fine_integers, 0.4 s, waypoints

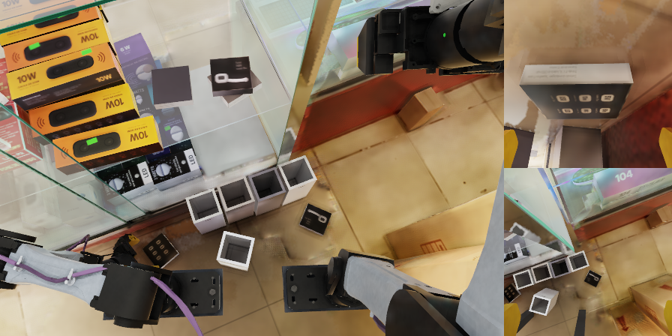R 275 -201 799, 51 0 -86, 2 -100 1, 93. L 111 314 65, 32 -40 -86, 78 63 0, 93. Camera 2 16 1156, 33 -3 -94, -4 -100 2
27530,-20108,79855,30270,284,8269,9300,11051,31404,6456,11392,23827,-3176,9300

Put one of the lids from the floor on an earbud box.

27527,-20105,79863,30270,286,8274,9300,10784,30801,5172,11468,23769,-3302,9300
